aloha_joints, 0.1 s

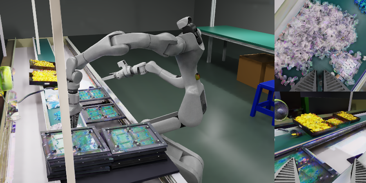R joints -78 0 1 -124 0 -46 -1, 512 -250 108, 94 -4 -33, -4 -100 2, 118. L joints -47 56 151 -73 -99 52 -17, 366 480 18, 10 -2 -99, -23 -97 0, 11. Base. Camera -534 1758 806, 34 -88 -34, -93 -36 0
[-0.823, 0.975, 2.644, -1.281, -1.734, 0.904, -0.295, 0.09, -1.360, -0.003, 0.016, -2.173, -0.007, -0.799, -0.021, 0.98, 0.000, 0.000, 0.000]

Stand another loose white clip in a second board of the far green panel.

[-0.820, 0.976, 2.644, -1.282, -1.734, 0.901, -0.294, 0.10, -1.360, -0.003, 0.016, -2.173, -0.007, -0.799, -0.021, 0.98, 0.000, 0.000, 0.000]
